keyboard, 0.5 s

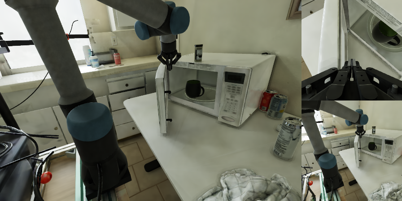R 91 168 790, 6 93 37, 99 0 -14, 1. Camera 469, -4 42 91, 100 9 0

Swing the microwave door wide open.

> a28 w10 i1 q1 x1
